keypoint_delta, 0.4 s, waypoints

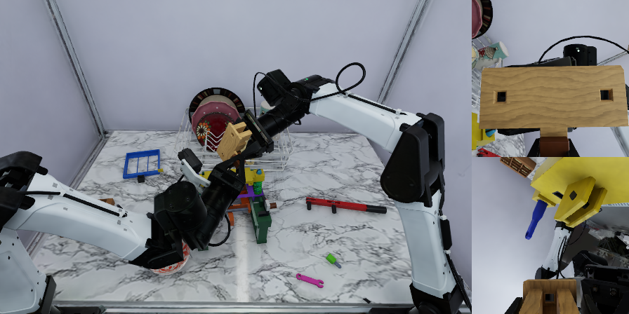R -7 378 474, -83 40 -38, 54 39 -75, 46. L 10 365 417, 42 -16 89, 28 -92 -29, 20. Camera 652, 1 64 77, 100 -2 0

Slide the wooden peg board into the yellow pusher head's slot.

R522488511497499504502503497 L500499500494518506505482494
